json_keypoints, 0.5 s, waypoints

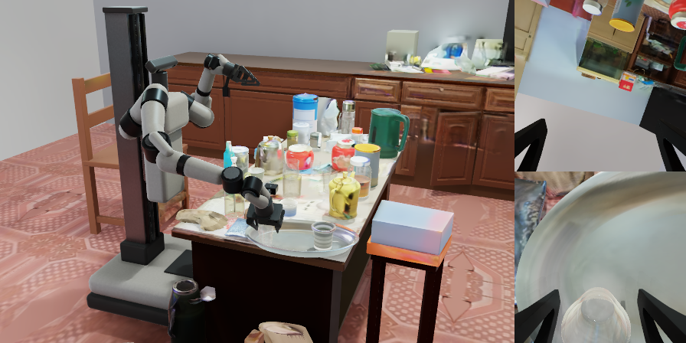R 523 -304 50, -5 46 -89, 100 9 -1, 64. L 274 255 404, 93 1 -36, -13 94 -31, 89. Camera 1005 -1714 786, -32 88 -34, 94 34 0
{"right": {"points": [529.2, -358.2, 157.1, 481.6, -307.5, 50.7, 565.3, -299.6, 50.2]}, "left": {"points": [161.7, 254.4, 446.8, 266.8, 306.6, 386.8, 280.8, 204.0, 421.0]}}

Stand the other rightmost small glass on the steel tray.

{"right": {"points": [529.1, -343.2, 208.8, 482.3, -292.7, 101.6, 567.4, -285.0, 102.2]}, "left": {"points": [161.7, 254.4, 446.8, 266.8, 306.5, 386.8, 280.7, 204.1, 421.0]}}
